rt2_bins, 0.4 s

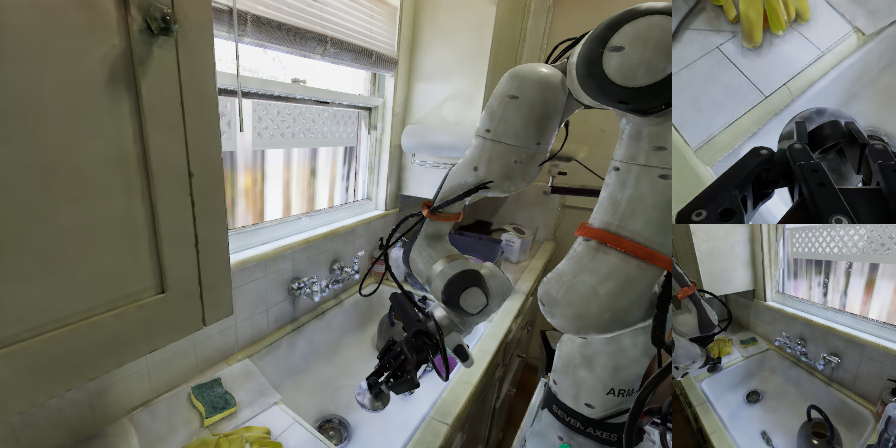R 324 149 107, 45 55 -71, 77 -63 0, 32. Camera 14 626 626, 65 -71 -29, -73 -68 3

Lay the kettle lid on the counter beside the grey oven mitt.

0 121 165 127 129 128 142 255
